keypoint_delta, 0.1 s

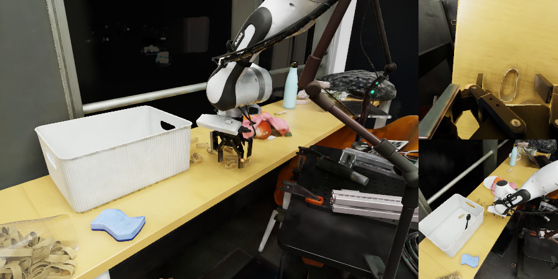R 70 413 805, 0 100 0, -82 0 58, 72. Camera 430, 0 38 93, 100 0 0

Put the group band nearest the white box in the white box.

R500499500496500502504500497
